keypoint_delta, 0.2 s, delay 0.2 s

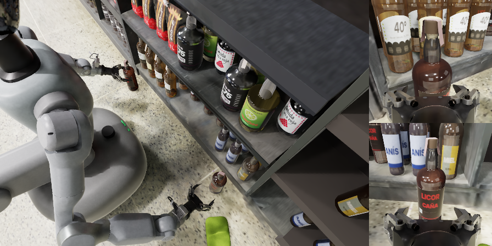R 118 1164 276, 67 44 60, 67 0 -74, 96. L -363 1171 1047, 89 43 16, 18 0 -98, 95. Camera 1302, 0 87 50, 100 0 0

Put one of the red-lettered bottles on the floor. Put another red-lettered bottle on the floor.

R490493491499497503504496496 L418487486502498495501498504
